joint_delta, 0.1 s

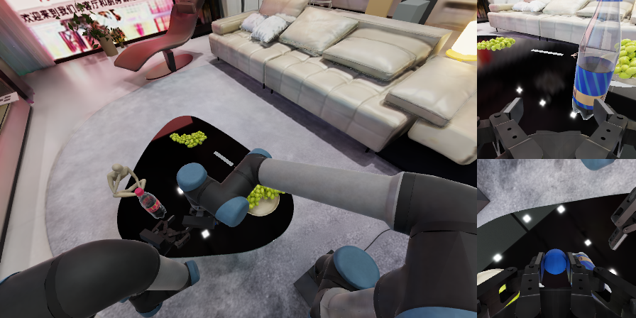R joints -160 -91 115 -114 -90 -121, 380 30 190, 0 0 -100, 64 77 0, 28. L joints -188 -51 136 -235 -136 23, 487 139 109, 50 -79 -35, -85 -53 1, 85. Camera 68 51 855, 57 -30 -76, -55 -83 -9

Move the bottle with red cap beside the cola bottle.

R501555568379500502472 L569509452518526477501
